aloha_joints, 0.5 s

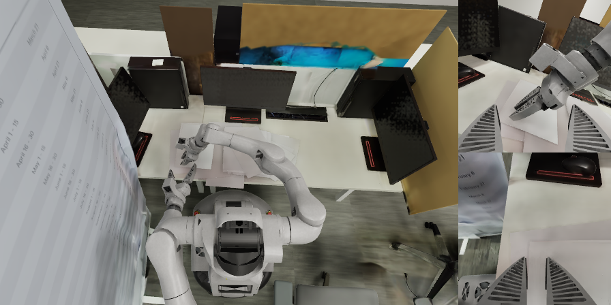R joints 1 6 -81 -67 39 -60 33, 469 280 56, 3 47 -88, 100 -7 0, 32. L joints 140 -17 -9 -167 -17 31 -11, 362 252 179, 94 -2 -35, 10 -94 32, 119. Camera -174 34 1308, 49 -1 -87, 0 -100 1
[2.449, -0.297, -0.160, -2.923, -0.297, 0.541, -0.195, 0.99, 0.013, 0.109, -1.412, -1.165, 0.679, -1.053, 0.576, 0.27]

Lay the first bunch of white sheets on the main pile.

[2.449, -0.297, -0.160, -2.923, -0.297, 0.541, -0.195, 1.00, 0.045, 0.084, -1.400, -1.199, 0.696, -1.079, 0.592, 0.28]
